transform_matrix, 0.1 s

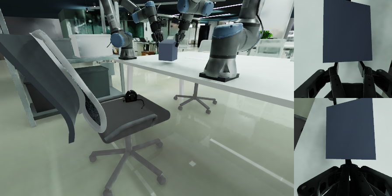R 139 -51 137, -10 32 -94, 95 32 0, 0. L 91 87 135, 11 -31 -95, -95 -32 0, 50. Camera -717 -849 192, 54 75 -39, 81 -59 -2
right matrix: -0.303 0.947 -0.104 0.139 0.893 0.320 0.316 -0.051 0.332 0.003 -0.943 0.137; gripper: 0.000
left matrix: 0.301 -0.948 0.105 0.091 -0.896 -0.318 -0.308 0.087 0.326 -0.001 -0.945 0.135; gripper: 0.050

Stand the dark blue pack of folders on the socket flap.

right matrix: -0.268 0.958 -0.099 0.183 0.900 0.286 0.329 -0.041 0.344 -0.001 -0.939 0.141
left matrix: 0.260 -0.961 0.097 0.144 -0.904 -0.278 -0.325 0.093 0.340 -0.003 -0.941 0.138
